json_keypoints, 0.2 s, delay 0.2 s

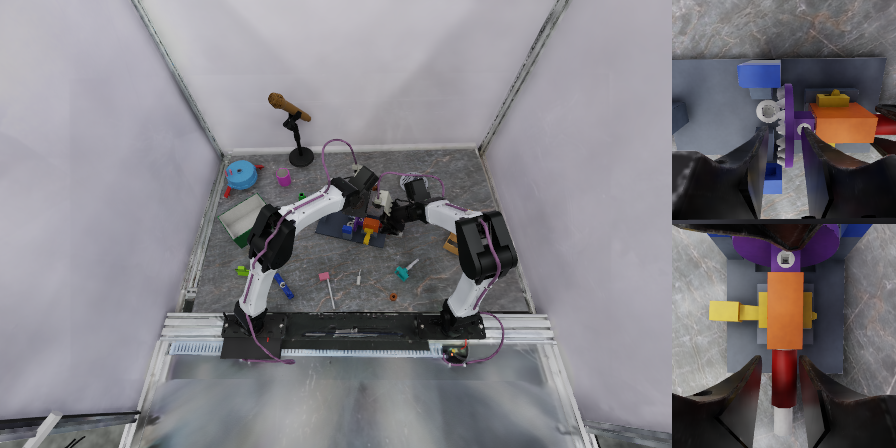R 337 -116 60, 18 73 -66, 97 -25 -2, 33. L 374 -25 94, 48 -14 -87, -26 -96 1, 27. Camera -173 0 971, 50 5 -87, 1 -100 -5
{"right": {"points": [314.9, -203.1, 139.3, 310.7, -109.1, 60.2, 362.3, -122.7, 59.3]}, "left": {"points": [316.4, -8.2, 197.9, 368.1, -47.3, 94.2, 380.4, -2.1, 93.9]}}

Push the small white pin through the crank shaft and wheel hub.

{"right": {"points": [313.1, -219.1, 152.8, 310.0, -125.0, 73.7, 361.9, -138.7, 73.6]}, "left": {"points": [307.3, -2.1, 211.4, 358.9, -40.7, 107.4, 371.4, 5.2, 107.4]}}
